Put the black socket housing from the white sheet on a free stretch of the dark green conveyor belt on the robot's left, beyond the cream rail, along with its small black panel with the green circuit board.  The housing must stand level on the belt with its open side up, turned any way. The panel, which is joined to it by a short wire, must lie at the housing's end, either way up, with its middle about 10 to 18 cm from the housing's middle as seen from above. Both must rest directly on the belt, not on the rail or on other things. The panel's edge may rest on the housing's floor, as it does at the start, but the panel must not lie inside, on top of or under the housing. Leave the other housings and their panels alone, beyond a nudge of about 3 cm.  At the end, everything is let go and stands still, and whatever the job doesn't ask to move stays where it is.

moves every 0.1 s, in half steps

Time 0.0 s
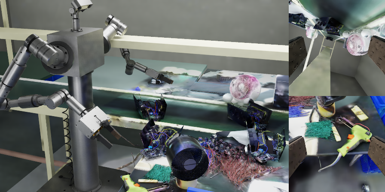C520 R469673573574562473464503407078e331649626 L546671780588535468522530593078e451613885

R503500507499494498500
R511496517498486494500
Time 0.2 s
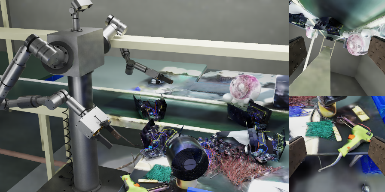C520 R469673574575561474465503406078e330648625 L546671780588535468522530593078e451613885

R519498529497472493500
R524500542496460491500
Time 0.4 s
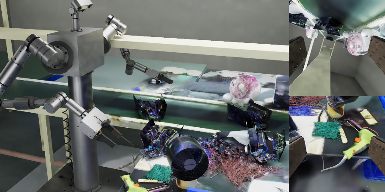C520 R471673577578559481475502403078e326646619 L546671780588535468522530593078e451613885

R530502555495450487500
R534502566493440483500
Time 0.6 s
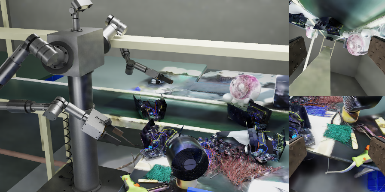C520 R475674584584554500500500400078e322639599 L546671780588535468522530593078e451613885

R535502568493436483500
R535502568493436483500
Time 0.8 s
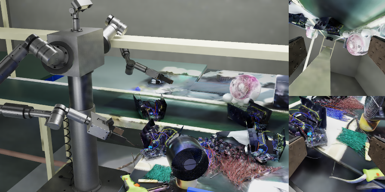C520 R478674592585549519524496403078e323633580 L546671780588535468522530593078e451613885

R538502569493436483500
R538502569494438485500
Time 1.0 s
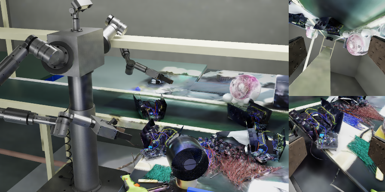C520 R482675598581545538547491412078e330632567 L546671780588535468522530593078e451613885

R538498569496438484500
R538496569495438483500
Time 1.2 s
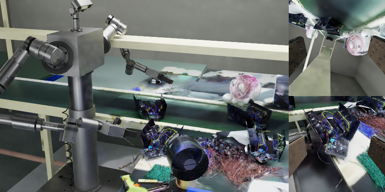C520 R485676605572542555566486426078e340637563 L546671780588535468522530593078e451613885

R534496560496448484500
R528496551496456486500
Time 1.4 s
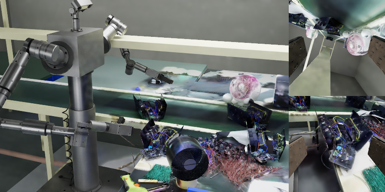C520 R488676611562540567577482439078e349642560 L546671780588535468522530593078e451613885

R522494536496470491500
R515494524498482494500
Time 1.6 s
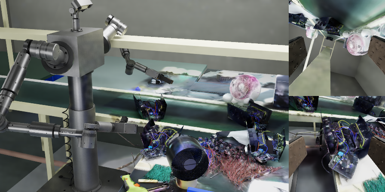C520 R490676614557539573582479447078e356644558 L546671780588535468522530593078e451613885

R507496512498490496500
R506496504
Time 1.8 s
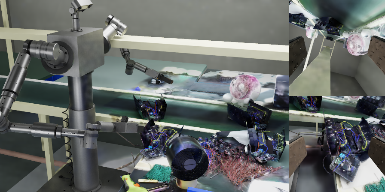C520 R490676615555539574583478449078e357644558 L546671780588535468522530593078e451613885

R504496505
R502496506
R502498504
R503498503
R502498504
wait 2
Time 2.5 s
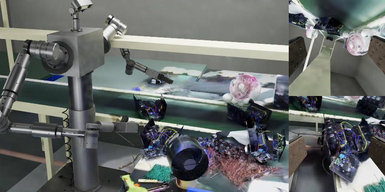C520 R490676615555539574584478450078e358645558 L546671780588535468522530593078e451613885

R503508507496498502493
R504516516493496503493
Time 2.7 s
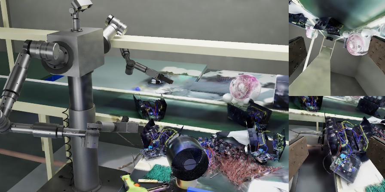C520 R490677616554541574584478451073e359645557 L546671780588535468522530593078e451613885

R508532529485490506478
R513546540479486511479
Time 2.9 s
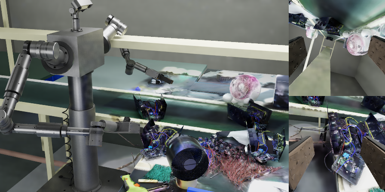C520 R491682620549547573587478456056e364645555 L546671780588535468522530593078e451613885

R519548544476486510477
R519546546477484507482
